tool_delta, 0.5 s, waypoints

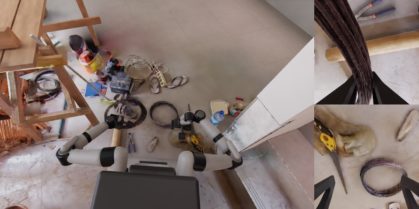R 190 1077 459, -1 100 1, -100 -1 8, 89. L -252 1144 497, -3 100 -3, -21 -3 -98, 19. Camera 1415, 2 85 52, 100 -3 0

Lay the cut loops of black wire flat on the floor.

R500500500500500500500 L469625611481533442481
